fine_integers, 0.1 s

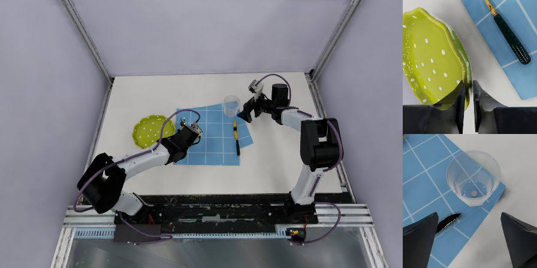R 465 -150 105, 52 75 -40, 81 -59 -4, 88. L 292 188 88, 69 17 -70, -50 -59 -63, 10. Camera -162 26 955, 50 3 -87, 0 -100 -3
46466,-15041,10477,-20295,-10032,-12935,8837,29203,18847,8773,-22976,10448,-8321,994

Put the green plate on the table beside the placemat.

47408,-14823,11111,-20285,-10006,-13352,8900,29810,21924,8494,-23012,10427,-9104,0
